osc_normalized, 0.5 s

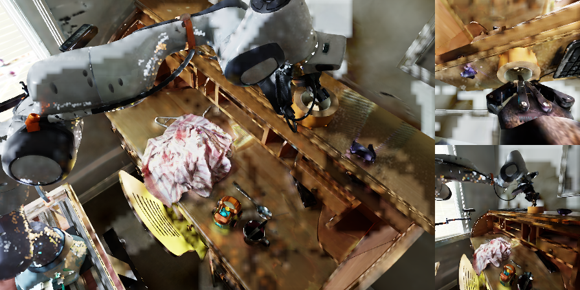R 797 -240 484, 52 -15 -84, 29 96 0, 0. Camera 293 -465 978, 35 44 -83, 79 -62 0

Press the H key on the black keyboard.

[-0.058, 0.285, 0.209, -0.093, -0.036, 0.197, 1.00]
